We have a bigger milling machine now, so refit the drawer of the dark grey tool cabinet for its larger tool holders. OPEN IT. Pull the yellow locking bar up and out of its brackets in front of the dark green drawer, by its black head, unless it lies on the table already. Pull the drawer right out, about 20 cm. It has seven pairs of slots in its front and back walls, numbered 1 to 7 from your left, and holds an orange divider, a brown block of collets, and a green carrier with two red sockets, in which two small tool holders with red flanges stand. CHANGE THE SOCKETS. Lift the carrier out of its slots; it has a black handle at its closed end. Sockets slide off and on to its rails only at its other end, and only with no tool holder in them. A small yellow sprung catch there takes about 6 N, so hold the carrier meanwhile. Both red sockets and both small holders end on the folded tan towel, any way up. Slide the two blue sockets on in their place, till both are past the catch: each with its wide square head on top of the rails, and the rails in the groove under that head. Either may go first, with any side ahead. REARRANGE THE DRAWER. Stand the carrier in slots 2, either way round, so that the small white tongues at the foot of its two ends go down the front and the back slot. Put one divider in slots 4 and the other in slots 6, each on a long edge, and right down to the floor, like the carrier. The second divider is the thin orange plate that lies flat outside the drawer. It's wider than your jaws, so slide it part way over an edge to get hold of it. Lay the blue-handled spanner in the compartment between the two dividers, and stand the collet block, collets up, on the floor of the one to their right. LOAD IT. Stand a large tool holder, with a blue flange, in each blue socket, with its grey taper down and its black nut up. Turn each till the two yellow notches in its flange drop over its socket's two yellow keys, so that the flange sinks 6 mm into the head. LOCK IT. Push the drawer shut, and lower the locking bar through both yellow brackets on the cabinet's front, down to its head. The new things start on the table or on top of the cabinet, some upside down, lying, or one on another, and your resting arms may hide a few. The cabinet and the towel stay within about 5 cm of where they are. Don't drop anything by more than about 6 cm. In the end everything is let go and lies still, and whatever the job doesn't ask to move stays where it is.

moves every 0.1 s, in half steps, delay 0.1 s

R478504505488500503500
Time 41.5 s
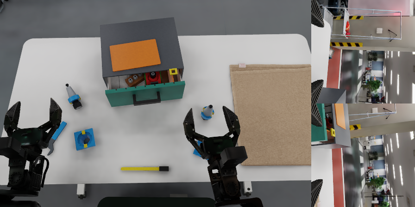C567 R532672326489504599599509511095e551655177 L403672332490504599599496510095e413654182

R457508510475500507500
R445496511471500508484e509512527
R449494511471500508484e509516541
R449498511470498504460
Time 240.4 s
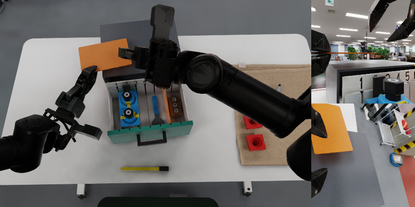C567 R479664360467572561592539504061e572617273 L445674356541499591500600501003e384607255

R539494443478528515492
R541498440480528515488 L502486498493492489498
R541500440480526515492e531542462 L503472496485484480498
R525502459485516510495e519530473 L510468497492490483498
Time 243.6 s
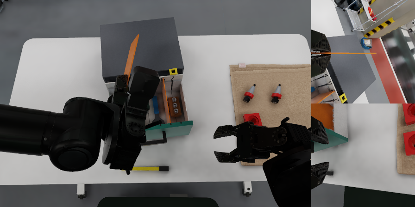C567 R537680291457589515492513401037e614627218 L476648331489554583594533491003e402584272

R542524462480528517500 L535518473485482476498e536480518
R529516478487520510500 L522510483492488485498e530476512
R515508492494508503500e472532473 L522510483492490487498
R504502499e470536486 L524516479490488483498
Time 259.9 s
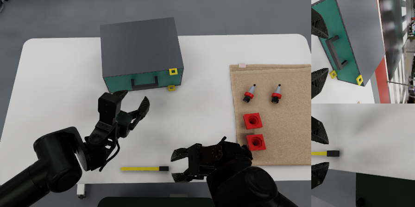C567 R506705280449586500500500400037e593648219 L477684336533547582593499463059e391641229

L500510472502524498500
L491514473504522501500
L495514480500512500500
L496514482498510500500
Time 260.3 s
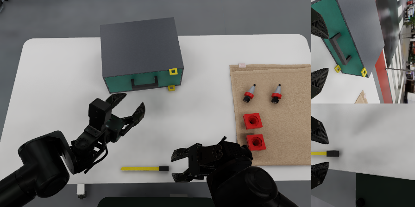C567 R506705280449586500500500400037e593648219 L477684332544544578587499451059e385637226

L500510482500514500500
L495512480502516500500
L495514478502516500500
Re505494507 L494514481500514500500
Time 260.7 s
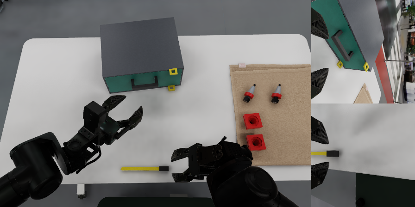C567 R506705280449586500500500400037e593648219 L477685330552542575582500443059e383634225

Re505494507 L496512486498508500500
L499508492
L503506492
L505506493
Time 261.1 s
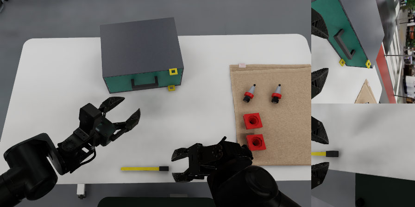C567 R506705280449586500500500400037e594648220 L476685329555542573580500439059e381632224

L505506493
L505506493
L503506494
L503504496
L502502498
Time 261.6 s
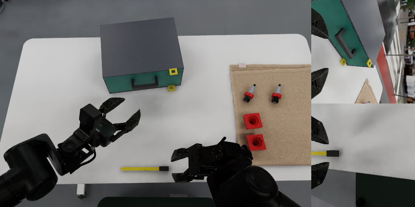C567 R506705280449586500500500400037e594648220 L476686328555542572579500439059e381632224

hold
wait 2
R478522501
R458542499498500502500
R459548495
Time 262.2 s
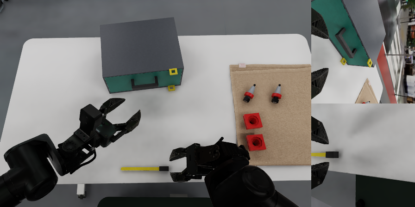C567 R504707280449586501500501400037e592649220 L476686328555542572579500439059e381632224

R474544499
R488526500
R496510499
R500502502502500500463
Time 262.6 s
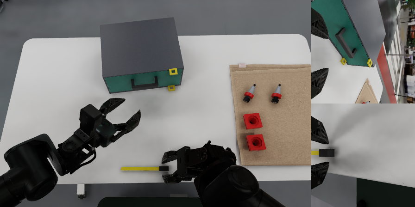C567 R499714280448586499500499400037e588651220 L476686328555542572579500439059e381632224

R500502502502500500463
R500502498500500500472
R502504498500500500485
R500504498500500500485
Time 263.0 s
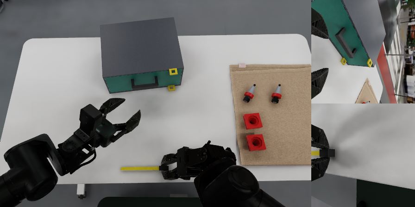C567 R499714280448586500500500400016e588651220 L476686328555542572579500439059e381632224

R502502498498502500485
R502492498
R502480498
R498452500
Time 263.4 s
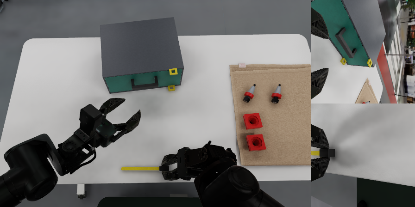C567 R499713279448586499499499400016e588651221 L476686328555542572579500439059e381632224

R497432504
R495438509514486496490
R497456510523476489490
R500462512523470487490
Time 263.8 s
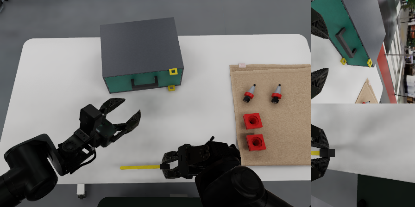C567 R499703281452588502507506400016e590648226 L476686328555542572579500439059e381632224

R498462514523470487490
R501460526525470487490
R499460524523470487490
R502456532523470487490
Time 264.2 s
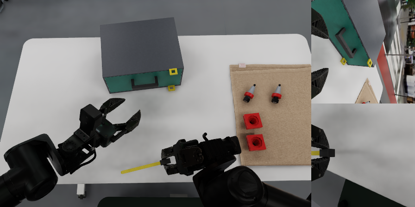C567 R500697284459591506526518405016e593644234 L476686328555542572579500439059e381632224

R502454530523470487490e515454559
R505452536522472485490e514448563
R505452538522470485490
R503450542522470485490
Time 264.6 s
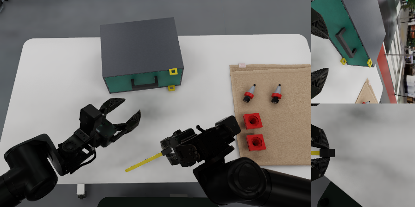C567 R501688290467593512547528416016e595636244 L476686328555542572579500439059e381632224

R508450543522472483490
R506446548522474483490e503438556
R506446548522474483490e503430558
R509442553524474481490
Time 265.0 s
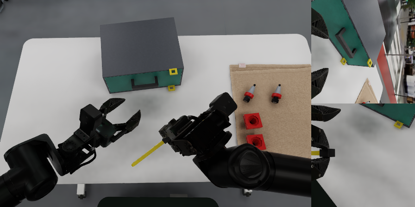C567 R502678298474595520565532431016e596626254 L476686328555542572579500439059e381632224

R508444549524474479490
R505442556524474481490
R505442556522474481490e497428541
R508442562524476481490e497420541
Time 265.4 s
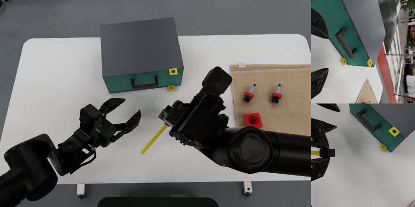C567 R503668308483594531581531450016e595616262 L476686328555542572579500439059e381632224

R509442567526478479490
R509446567526478479490
R507446570526478481490
R507450570526482483490e492436519
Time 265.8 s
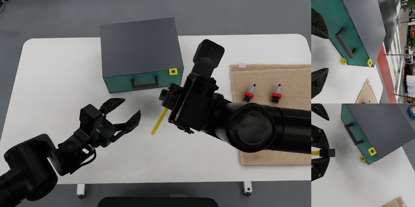C567 R505657321490589544592526470016e594603268 L476686328555542572579500439059e381632224

R507456568524484483490e492436517
R506468548518488486490
R506472550519488488490
R504472560523484487490
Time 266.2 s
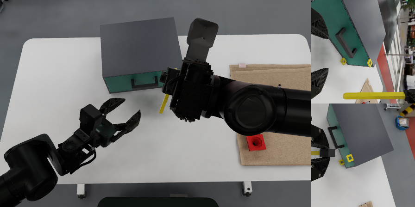C567 R506650333494582557597519483016e593594270 L476686328555542572579500439059e381632224

R506476550517490490490
R506482544517490490490e495470505
R502482548521486489490e495470505
R506482548519490490490
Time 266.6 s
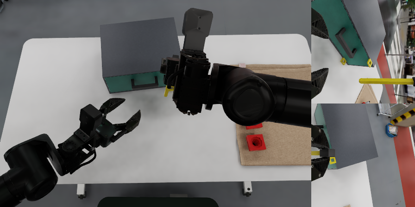C567 R507645345494572569599513496016e592590271 L476686328555542572579500439059e381632224

R505488538517490490490
R502492530517490492490
R501496524513492494490
R502496518509494495490
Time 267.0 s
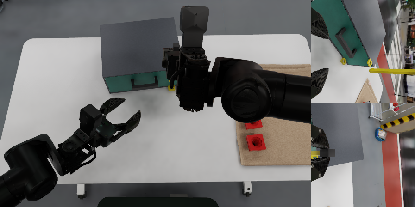C567 R508644351493565575600508502016e592588272 L476686328555542572579500439059e381632224

R502496516507494495490
R500496512506496497490
R502498512512494497490
R500498512517490494490
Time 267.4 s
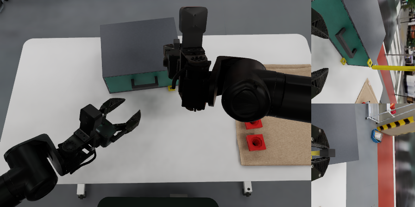C567 R508643355492559580600504507016e592588271 L476686328555542572579500439059e381632224

R501504510517488494490
R499504506512492497490
R502504502
hold
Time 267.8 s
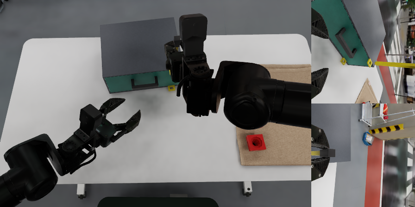C567 R509644357489553584599500512016e594589270 L476686328555542572579500439059e381632224

R496498499
R496498499
R498498498
hold
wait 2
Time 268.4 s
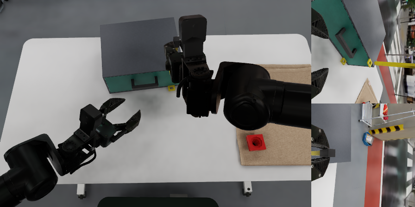C567 R508644356489553584599500513016e594589270 L476686328555542572579500439059e381632224

hold
R500504500
R500510502
R500514502
R502516504
R500512502
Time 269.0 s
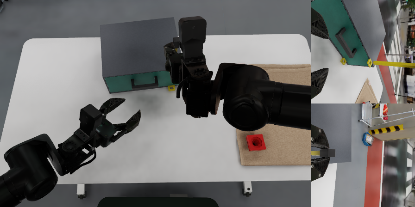C567 R508645357489552584599500513016e593590270 L476686328555542572579500439059e381632224

R502510500
R500512500
R500516500
R502514500
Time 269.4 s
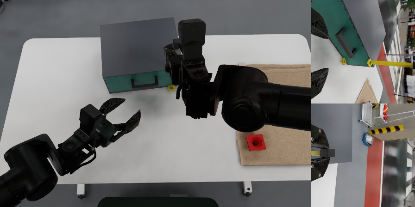C567 R508647357489552584599500513016e593591271 L476686328555542572579500439059e381632224

R502514500
R502516502
R502514502
R500508500
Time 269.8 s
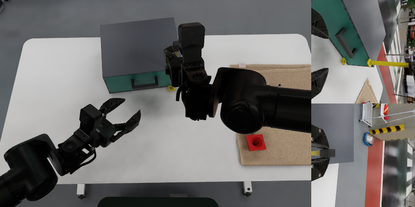C567 R508649357489553584599500513016e593592271 L476686328555542572579500439059e381632224

hold
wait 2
R500520500
R500538500
R500558498
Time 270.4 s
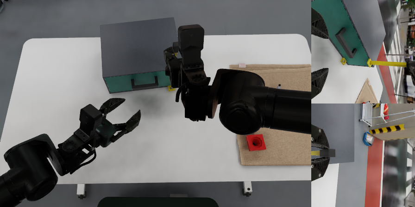C567 R508653357489552585599500513016e592595271 L476686328555542572579500439059e381632224

R499566496
R501572494
R501572494
R501546496
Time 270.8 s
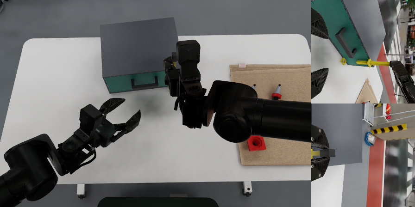C567 R508664357489552585599500513016e591600271 L476686328555542572579500439059e381632224

R501540496
R500538498
R499538496
R500530498e497526494
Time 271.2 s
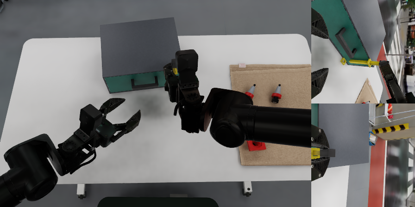C567 R508672356489552585599500513016e589605271 L476686328555542572579500439059e381632224

R500528498e499524492
R499524496
R499518496
R500518498
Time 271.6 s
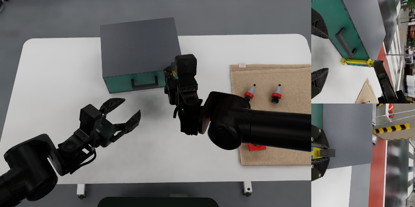C567 R508676357489552585599500513016e588608270 L476686328555542572579500439059e381632224

R499520496
R499518496
R500516500
R500514502
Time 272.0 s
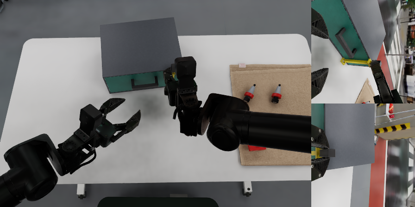C567 R508678357489552585599500513016e588609270 L476686328555542572579500439059e381632224

R500508500
R500504500
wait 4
R500502500498500500521
R500500500498500500521
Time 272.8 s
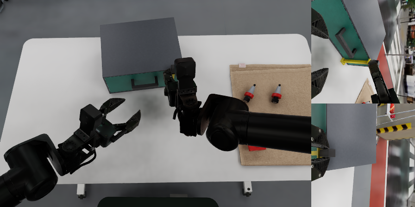C567 R508680357489553584599500513017e587610270 L476686328555542572579500439059e381632224

R500500500500500498519
R500498502500500498509
hold
hold
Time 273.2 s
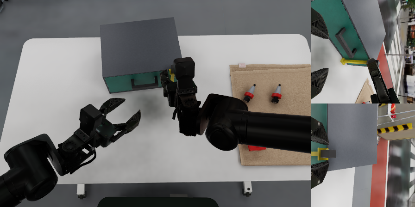C567 R508680357489553584599500513035e587609270 L476686328555542572579500439059e381632224

hold
hold
R504480471
R509462440
R503452425
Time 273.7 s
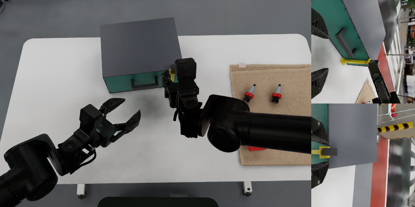C567 R510676352490553584599499512036e590608269 L476686328555542572579500439059e381632224

R502454423
R500472454
R496492484e509506491
Re503508494
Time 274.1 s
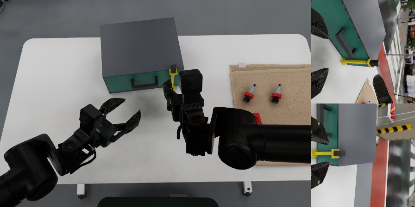C567 R510670342489553584599500513036e595606266 L476686328555542572579500439059e381632224

hold
hold
hold
hold
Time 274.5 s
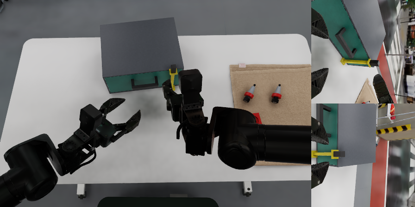C567 R510671342489553584599500513036e595607266 L476686328555542572579500439059e381632224

hold
hold
hold
hold
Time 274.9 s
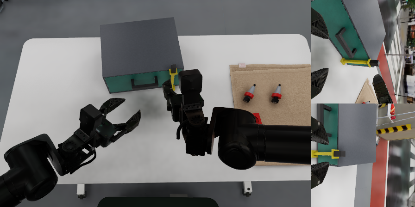C567 R510671342489554584599500513036e595607266 L476686328555542572579500439059e381632224

hold
hold
hold
hold
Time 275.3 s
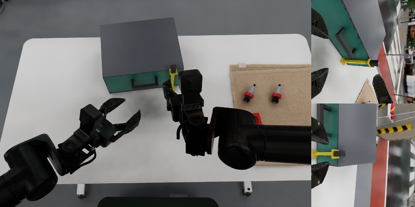C567 R510671342489553584599500513036e595607266 L476686328555542572579500439059e381632224

hold
